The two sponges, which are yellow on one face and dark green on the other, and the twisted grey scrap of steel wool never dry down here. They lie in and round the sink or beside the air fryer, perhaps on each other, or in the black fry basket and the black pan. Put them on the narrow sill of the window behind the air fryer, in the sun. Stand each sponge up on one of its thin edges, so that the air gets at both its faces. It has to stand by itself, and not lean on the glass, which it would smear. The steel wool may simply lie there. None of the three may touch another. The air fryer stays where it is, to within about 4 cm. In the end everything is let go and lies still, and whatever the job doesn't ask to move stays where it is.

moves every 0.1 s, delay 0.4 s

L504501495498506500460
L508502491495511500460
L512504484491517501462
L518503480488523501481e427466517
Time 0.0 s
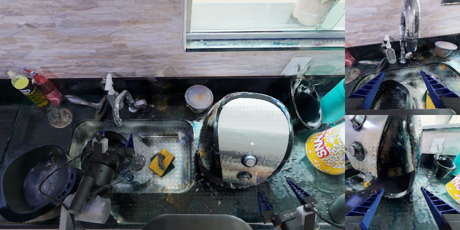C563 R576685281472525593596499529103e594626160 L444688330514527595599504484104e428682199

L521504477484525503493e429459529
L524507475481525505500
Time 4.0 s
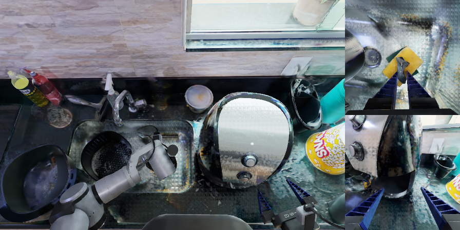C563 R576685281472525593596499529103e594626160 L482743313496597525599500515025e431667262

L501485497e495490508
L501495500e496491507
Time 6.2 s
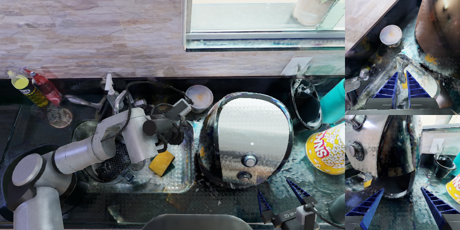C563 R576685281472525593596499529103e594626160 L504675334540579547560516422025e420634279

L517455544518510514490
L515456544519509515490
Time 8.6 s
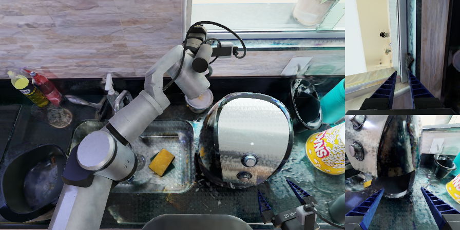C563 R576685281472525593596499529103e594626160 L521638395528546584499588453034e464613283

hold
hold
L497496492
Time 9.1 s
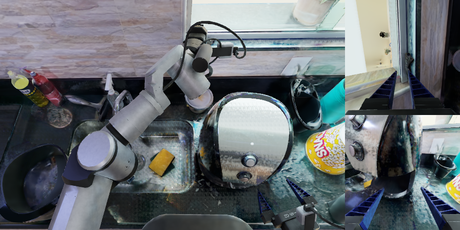C563 R576685281472525593596499529103e594626160 L521638395528546584499588453034e463613283

L489489463496499498540
L484511462489496494540
L483534463482492490525
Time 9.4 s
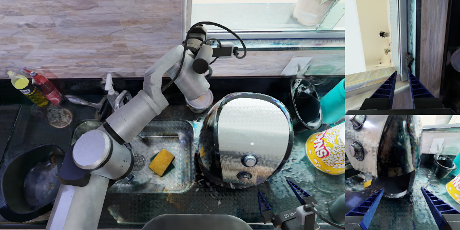C563 R576685281472525593596499529103e594626160 L520636392527546585500588452034e458612284

L478549465480490490513
L479547466481490490500
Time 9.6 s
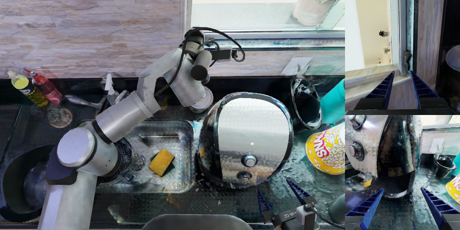C563 R576685281472525593596499529103e594626160 L517633384527548584502586450066e450612285

L478550466481489491500
L478550466482489492500
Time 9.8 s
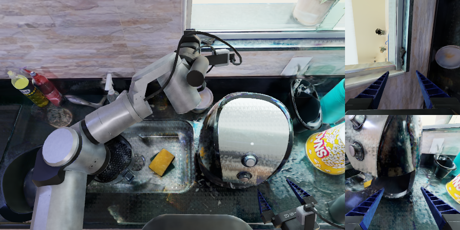C563 R576685281472525593596499529103e594626160 L513640376526557578512578439087e444614286

L479551465483489493500e482531495
L478551465483489493500e483533493
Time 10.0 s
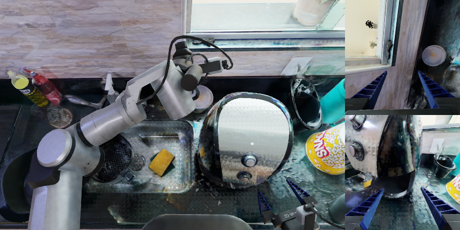C563 R576685281472525593596499529103e594626160 L509650369525565571523568430091e440617286

L480551464483489493500
L479550464484489495500
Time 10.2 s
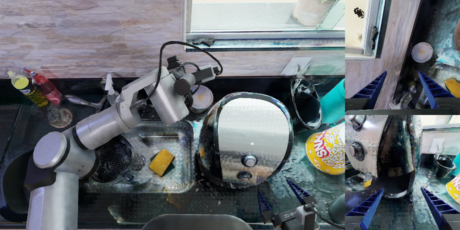C563 R576685281472525593596499529103e594626160 L505660361524573564533556424091e436622285

L480551463484489496500
L479551463484488497500
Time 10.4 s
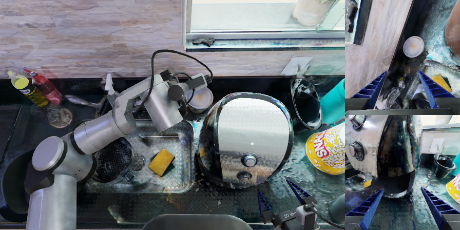C563 R576685281472525593596499529103e594626160 L500671354523579556542544421091e432628284

L480551463485487499500
L481551463486488500500
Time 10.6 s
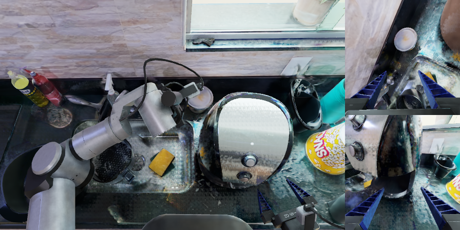C563 R576685281472525593596499529103e594626160 L496681347522585549551533420091e429634282

L483553463486488500500
L484555463486486501500
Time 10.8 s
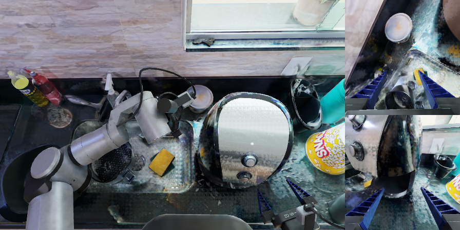C563 R576685281472525593596499529103e594626160 L492692339520589540559522422091e426639280

L488552471487487502500
L492548479489488502500
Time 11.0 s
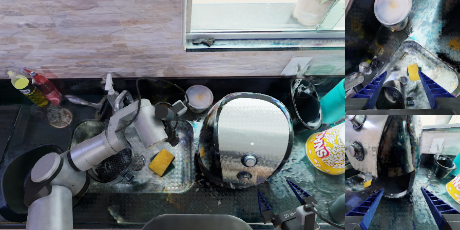C563 R576685281472525593596499529103e594626160 L488702332517593533566514426091e424644277

L496536490493491501500
L498526496495495500500
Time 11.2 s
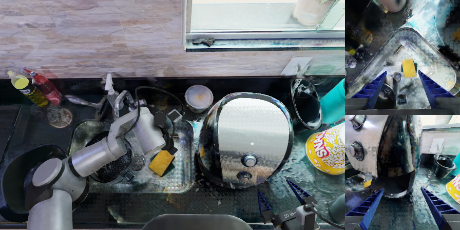C563 R576685281472525593596499529103e594626160 L485713324514596525574507433091e424648275

L499513500498497500500
L499505499
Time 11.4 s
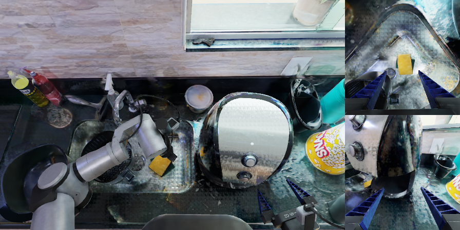C563 R576685281472525593596499529103e594626160 L484722320511598518579503439091e425652273

hold
hold
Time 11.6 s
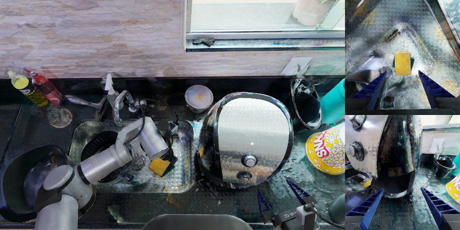C563 R576685281472525593596499529103e594626160 L484728319510598515581500442091e427654272

hold
hold
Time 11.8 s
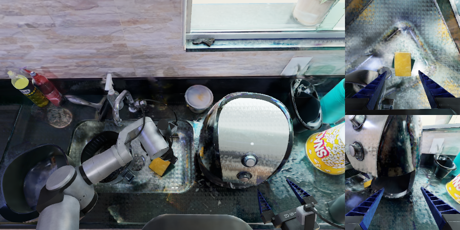C563 R576685281472525593596499529103e594626160 L484729319510598514582500443091e427655272

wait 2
L501513502
L502525503
L502537502
L503542504
L501536503
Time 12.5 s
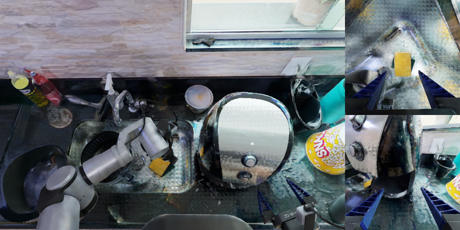C563 R576685281472525593596499529103e594626160 L484730320510598515582500443091e428656272

L499526503
L500517503
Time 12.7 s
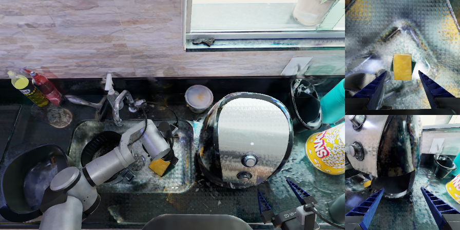C563 R576685281472525593596499529103e594626160 L485738320510598515582500443091e431658271

L500512501
L499505501500500500460
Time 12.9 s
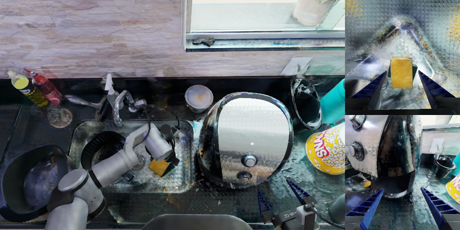C563 R576685281472525593596499529103e594626160 L486746321510598515582500443091e434659270

L499502500500501500460
L499501500500500500460
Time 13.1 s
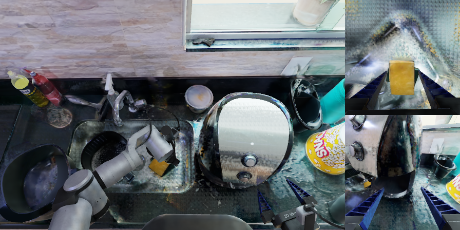C563 R576685281472525593596499529103e594626160 L486750322510598514582500443091e437660270

L499501500500500500460
L498488499500500500460
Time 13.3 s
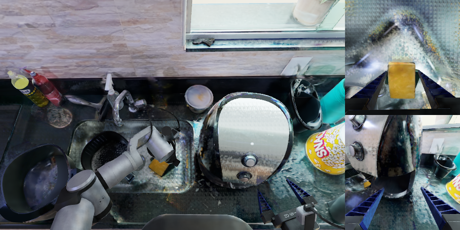C563 R576685281472525593596499529103e594626160 L486751322510598514582500443078e437661270

L497476497500500500460
L497460495
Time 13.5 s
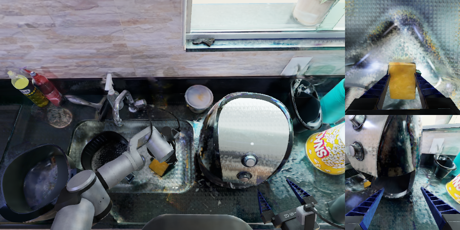C563 R576685281472525593596499529103e594626160 L486751322510598515582500442064e438661270

L497450494
L499457497
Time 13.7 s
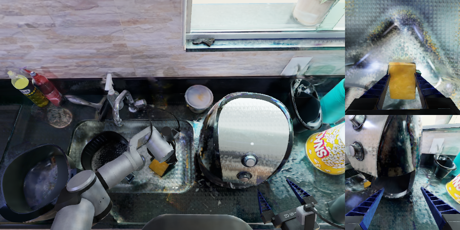C563 R576685281472525593596499529103e594626160 L485750321510599514582500443064e436660270

L501468498
L500484499
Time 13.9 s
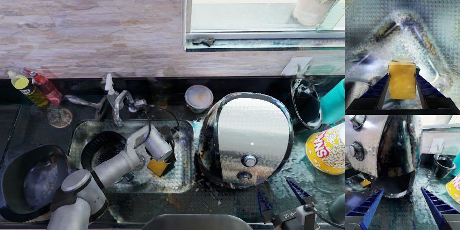C563 R576685281472525593596499529103e594626160 L484742320509599514582500443064e432659270

L500494501
hold
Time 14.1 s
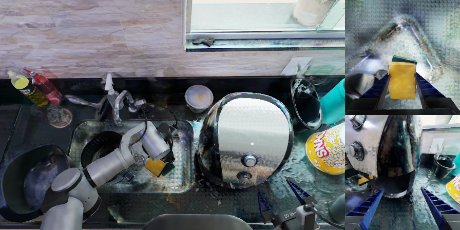C563 R576685281472525593596499529103e594626160 L484733319510598514582500443064e428656271

hold
hold
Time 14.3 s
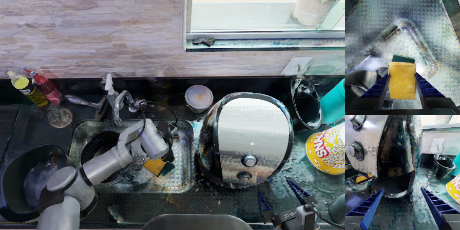C563 R576685281472525593596499529103e594626160 L484729319510598515582500443064e427655272

hold
L499488498500499499490
